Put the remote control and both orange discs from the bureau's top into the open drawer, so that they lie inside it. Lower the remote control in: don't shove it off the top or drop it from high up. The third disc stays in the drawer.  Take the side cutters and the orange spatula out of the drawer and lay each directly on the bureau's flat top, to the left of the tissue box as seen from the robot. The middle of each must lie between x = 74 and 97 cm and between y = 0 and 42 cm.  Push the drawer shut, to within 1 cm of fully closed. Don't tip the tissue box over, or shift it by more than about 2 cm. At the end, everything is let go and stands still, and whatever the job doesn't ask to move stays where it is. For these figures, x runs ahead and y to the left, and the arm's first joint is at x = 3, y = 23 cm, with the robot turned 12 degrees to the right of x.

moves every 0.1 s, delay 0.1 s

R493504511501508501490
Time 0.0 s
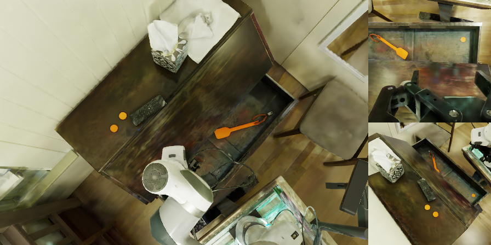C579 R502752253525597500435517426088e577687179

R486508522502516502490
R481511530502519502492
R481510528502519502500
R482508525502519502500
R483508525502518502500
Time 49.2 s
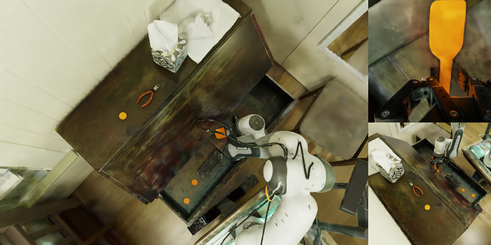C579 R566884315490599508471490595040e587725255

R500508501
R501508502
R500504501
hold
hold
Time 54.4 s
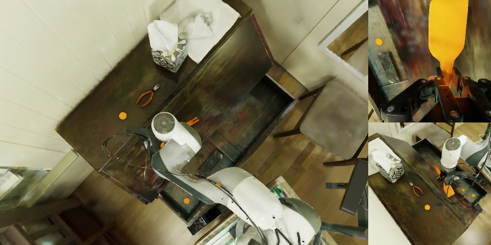C579 R478798295497600501448497585021e561692215

R470481494499497498490e489506508
R468480494
R470479496499498499490
R471481496
R469480495499498499490
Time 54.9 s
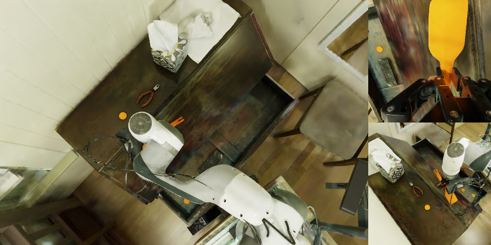C579 R463789292499600500444499583021e556696220

R469480494
R468482496499498500490
R467484498
R466488502
R465491504
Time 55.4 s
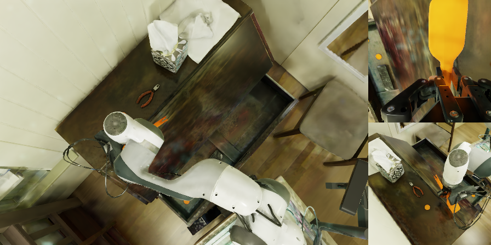C579 R446781290499600500442500581021e549702227

R465498508
R466502512
R480501509
R485504507
R487506505
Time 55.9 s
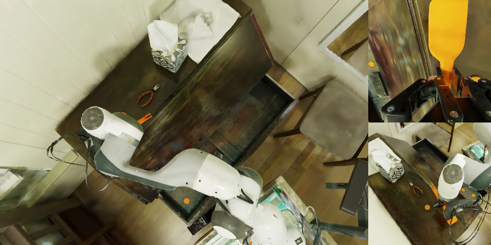C579 R432782294500600500442500582021e536715235

R482511506
R488508504
R496504503
R500503501
R499508500
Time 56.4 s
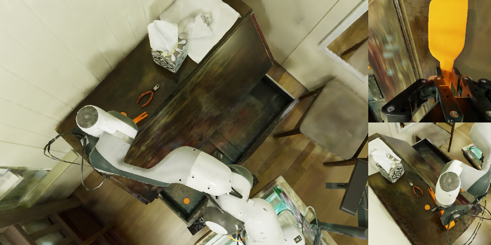C579 R427786296500600500442500582021e531720237

R497508501
R498506501
R498505500
R498505500
R498505500
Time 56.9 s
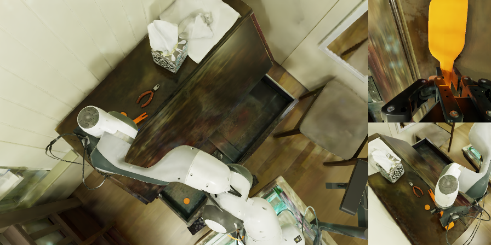C579 R426791296500600500442501582021e531721238

R498502501
hold
R499498500
R499498500
R500498500
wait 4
R500499499500500500531
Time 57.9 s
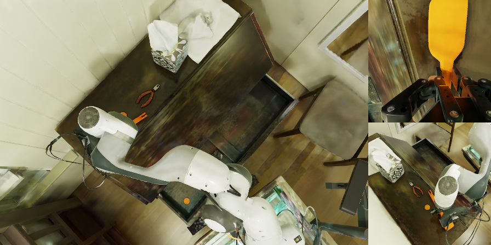C579 R426792296500600500442500581021e531722238

R500499500500500500531
R501490502500497500531
R501481505500495500530
R502482507501488500521
R501491507501482499513
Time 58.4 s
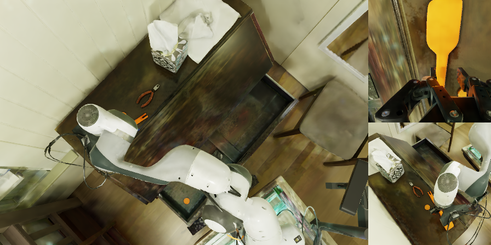C579 R426786298499600500437500577043e530722238

R500501508501481499500
R500500509501481500500
R501498509501481500500
R501499509501481500500
R501501510501481500500
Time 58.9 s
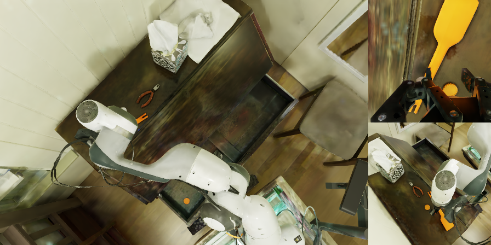C579 R427785301500600501414499550052e530724239

R501502510501481500500
R501501509501481500500
R501500509501481500500
R501501509501481500500
R501501509501481500500
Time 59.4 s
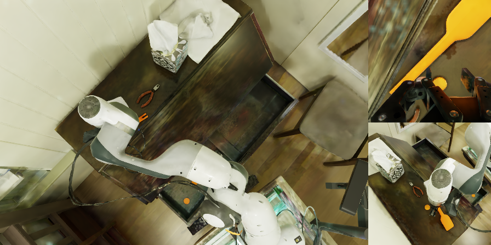C579 R428785306499600503401499517052e529726240

R501501509501481500500
R501501509501481500500
R501501509501481500500
R501500510501481500500
R501501510501481500500
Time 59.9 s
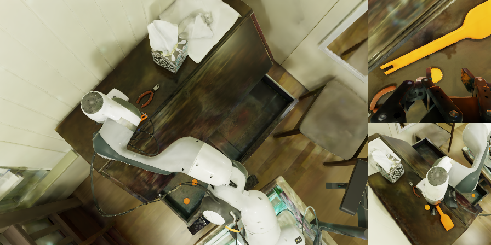C579 R428785310498600504402499481052e529728242

R501501509501481500500
R501501509501481500500
R501500509501481500500
R500501506500489500500
R500501505500490500500
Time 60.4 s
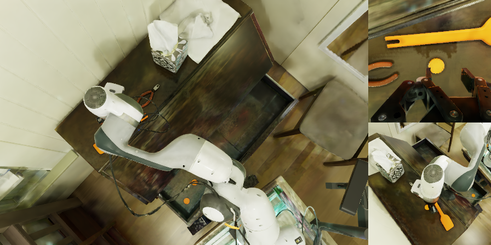C579 R429785314496600504414499450052e529731243

R500501506501486500500
R500500506501489500500
R501501506501489500500
R500501506501485500500
R500501506501488500500
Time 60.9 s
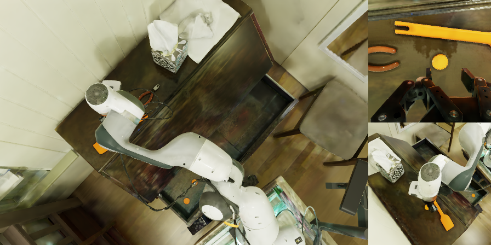C579 R430785317495600504427500432052e528733244

R500501504500495500500
hold
hold
hold
R500502501
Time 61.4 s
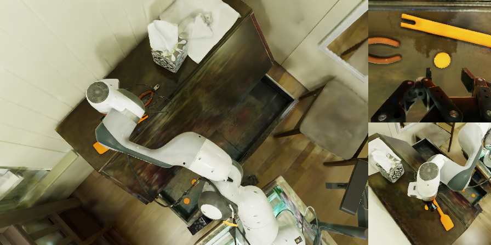C579 R430785318495600504433500426052e528734244

hold
hold
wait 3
R501507499
R502513498
R502511499
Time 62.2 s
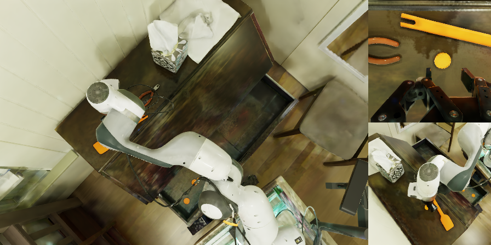C579 R430786318495600504432500426052e528734244

R502508499
R502507498499500499500
R502510497
R502507499
R501505500
